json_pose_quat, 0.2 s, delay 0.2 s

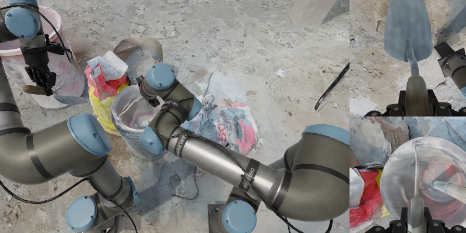R 446 84 552, 44 26 -86, -66 -55 -51, 22. L 399 461 613, -42 6 -90, -40 -91 13, 30. Camera -97 -43 1245, 54 0 -84, 3 -100 1
{"right": {"position": [0.446, 0.084, 0.552], "rotation": [0.219, -0.868, 0.419, -0.149], "gripper": 0.022}, "left": {"position": [0.399, 0.461, 0.613], "rotation": [0.018, 0.952, -0.214, -0.218], "gripper": 0.030}}

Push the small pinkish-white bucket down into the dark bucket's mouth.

{"right": {"position": [0.388, 0.038, 0.491], "rotation": [0.286, -0.846, 0.413, -0.179], "gripper": 0.023}, "left": {"position": [0.400, 0.461, 0.614], "rotation": [0.018, 0.952, -0.214, -0.219], "gripper": 0.000}}
